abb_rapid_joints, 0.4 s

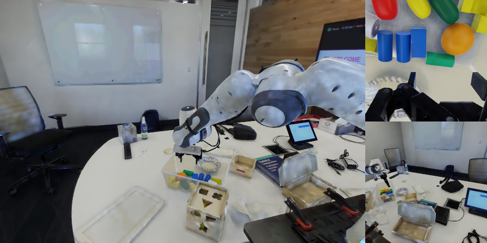R joints 51 66 -30 -80 28 143 45, 659 316 105, 14 -10 -98, 50 87 -1, 84. Camera -148 615 679, 89 -28 -36, -30 -96 2
MoveAbsJ [51.4,66.5,-29.8,-79.8,28.2,142.9,45.1], vmax, fine, tool0;
g_MoveTo 84.1;

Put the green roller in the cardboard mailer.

MoveAbsJ [49.5,72.1,-29.2,-73.7,28.3,143.8,46.3], vmax, fine, tool0;
